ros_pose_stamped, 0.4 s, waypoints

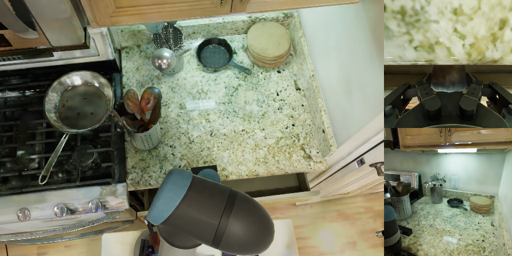R 342 -28 -62, 4 0 -100, 0 -100 0, 70. Camera 101 50 1227, 38 -4 -93, -12 -99 0
pose: {position: {x: 0.3424, y: -0.0282, z: -0.0625}, orientation: {x: 1.000, y: -0.001, z: 0.018, w: 0.001}}
gripper: {position: 0.0696}

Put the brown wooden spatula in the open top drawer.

pose: {position: {x: 0.3567, y: -0.0278, z: -0.1109}, orientation: {x: 0.995, y: -0.001, z: 0.095, w: -0.001}}
gripper: {position: 0.0300}
